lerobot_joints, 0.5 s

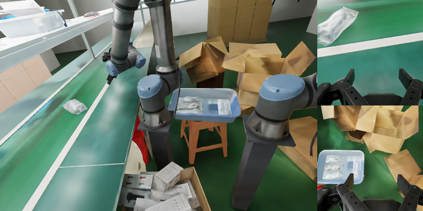R joints -72 -53 -112 -76 82 15, 371 -306 435, 50 2 -87, 1 -100 -1, 87. L joints -24 -91 -146 0 107 -25, 238 630 114, -4 60 -80, 100 7 0, 88. Camera -568 -6 543, 75 30 -58, 27 -95 -14
{"right_j1.pos": -71.7, "right_j2.pos": -52.9, "right_j3.pos": -111.9, "right_j4.pos": -76.4, "right_j5.pos": 82.2, "right_j6.pos": 14.6, "right_grip.pos": 100, "left_j1.pos": -24.5, "left_j2.pos": -90.9, "left_j3.pos": -145.6, "left_j4.pos": -0.3, "left_j5.pos": 106.7, "left_j6.pos": -24.7, "left_grip.pos": 100}

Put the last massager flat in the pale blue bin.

{"right_j1.pos": -71.7, "right_j2.pos": -52.9, "right_j3.pos": -111.9, "right_j4.pos": -76.4, "right_j5.pos": 82.2, "right_j6.pos": 14.6, "right_grip.pos": 100, "left_j1.pos": -18.5, "left_j2.pos": -93.4, "left_j3.pos": -141.8, "left_j4.pos": -4.6, "left_j5.pos": 102.5, "left_j6.pos": -15.0, "left_grip.pos": 100}
